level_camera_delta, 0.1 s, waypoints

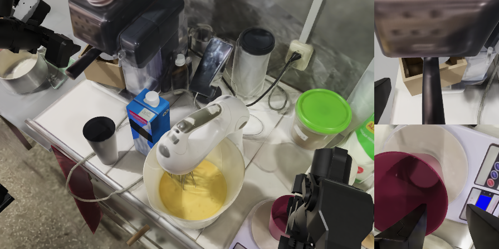R 206 635 177, 5 99 14, -34 15 -93, 31. L -290 499 580, 44 64 63, 82 1 -57, 86. Camera 789, 0 82 57, 100 0 0

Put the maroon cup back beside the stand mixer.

R500510500499500500491 L500500500500500500500
